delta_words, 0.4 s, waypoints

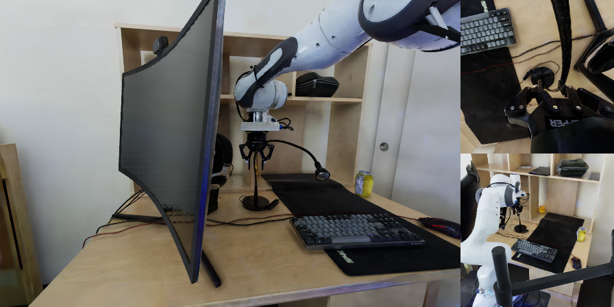R 105 181 722, 0 100 -5, -99 1 15, 48. Camera 362, 0 17 99, 100 -1 0

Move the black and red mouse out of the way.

R right 8 up 68 tipleft 1 open 1
